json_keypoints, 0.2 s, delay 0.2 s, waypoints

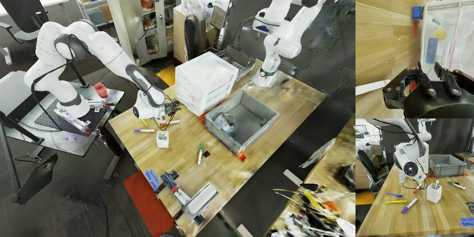R 692 196 95, 56 69 -45, 28 35 89, 34. Camera 861 -492 924, -16 57 -81, 97 26 0
{"arm": {"points": [624.5, 112.8, 149.0, 684.7, 186.5, 71.2, 699.6, 205.4, 119.0]}}

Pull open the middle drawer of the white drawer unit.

{"arm": {"points": [605.4, 107.7, 247.2, 666.4, 187.4, 176.0, 679.2, 203.9, 225.9]}}
